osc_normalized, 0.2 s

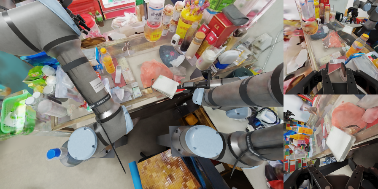R 295 -238 91, 21 75 -63, -1 -64 -77, 88. L 689 359 190, -20 -71 -67, -98 13 15, 42. Camera 8 11 737, 37 -1 -93, -2 -100 1

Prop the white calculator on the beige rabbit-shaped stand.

[-0.004, 0.000, -0.031, 0.027, 0.025, -0.059, -1.00, 0.000, 0.000, 0.000, 0.000, 0.000, 0.000, 0.05]
